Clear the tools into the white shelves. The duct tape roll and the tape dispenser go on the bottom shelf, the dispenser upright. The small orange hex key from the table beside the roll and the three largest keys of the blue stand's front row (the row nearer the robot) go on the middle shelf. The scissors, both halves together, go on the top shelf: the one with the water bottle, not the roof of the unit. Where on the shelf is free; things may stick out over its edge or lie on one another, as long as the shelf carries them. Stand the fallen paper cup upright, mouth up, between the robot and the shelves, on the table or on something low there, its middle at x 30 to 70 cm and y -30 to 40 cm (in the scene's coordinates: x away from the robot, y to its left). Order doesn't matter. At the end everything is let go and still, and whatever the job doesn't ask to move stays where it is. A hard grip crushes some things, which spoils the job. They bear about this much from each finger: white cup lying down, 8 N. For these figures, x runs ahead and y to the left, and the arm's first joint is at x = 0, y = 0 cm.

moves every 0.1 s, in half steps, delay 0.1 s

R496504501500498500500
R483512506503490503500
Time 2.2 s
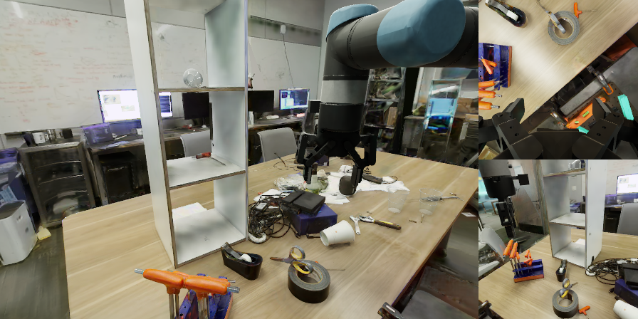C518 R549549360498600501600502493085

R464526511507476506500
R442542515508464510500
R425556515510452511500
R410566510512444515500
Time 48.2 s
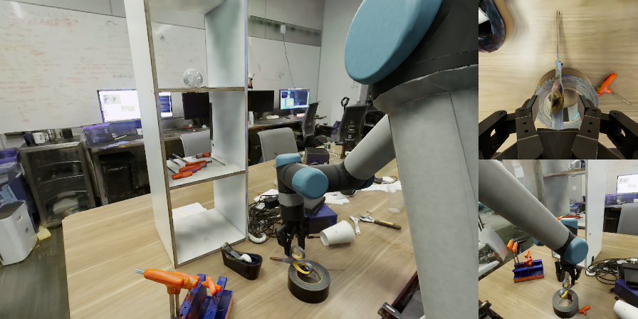C518 R546632405510599487582500558050

R504522494
R502506499
R502506499
R502506499
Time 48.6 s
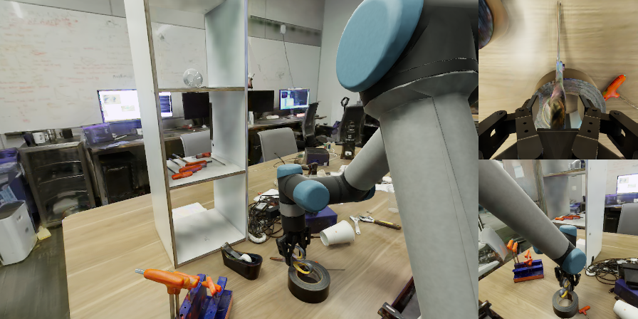C518 R547634404510599486582500558050

hold
hold
R500500500500498500460
R500500500500498500460
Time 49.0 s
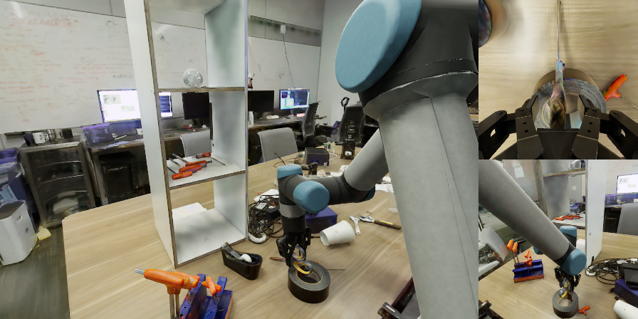C518 R547634404510599486582500558048

R500500500500500500460
R500500500500500500467
R500498500500500500482
R500498500500500500484
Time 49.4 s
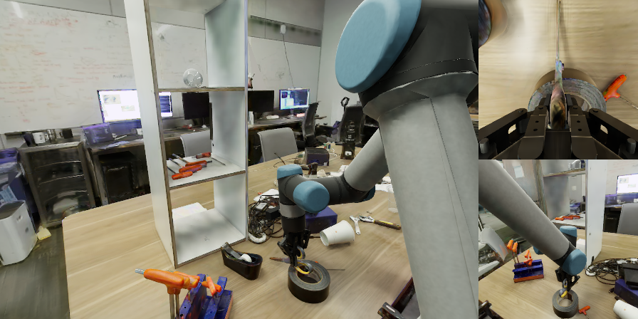C518 R547634404510598486581500558016

R500498500500500500484
R500498500500500500484
R498468501
R498438501
R485404501504510505490
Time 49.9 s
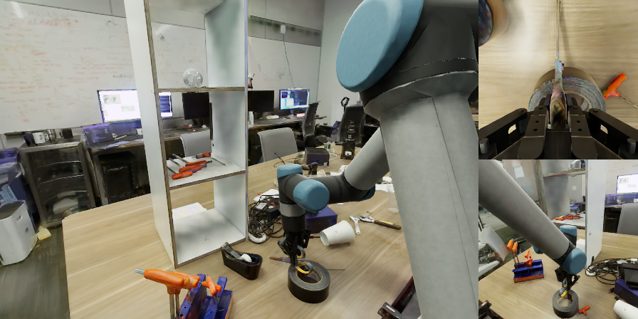C518 R547630404510598485581500558016

R472392500505518509490
R452380498510530516490
R444378497513534517490
R437376496516538520490
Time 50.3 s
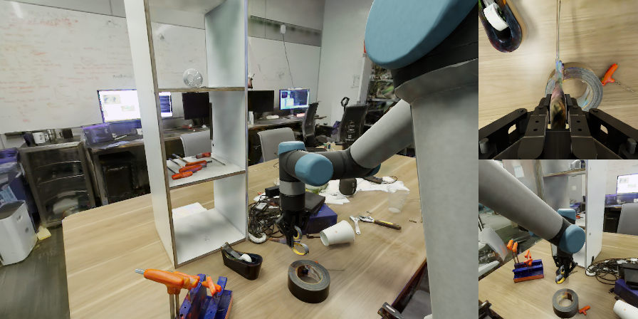C518 R541611403501599489589504545016

R437376496513538519490
R435376496514538520490
R435376498513540519490
R437374496514540520490
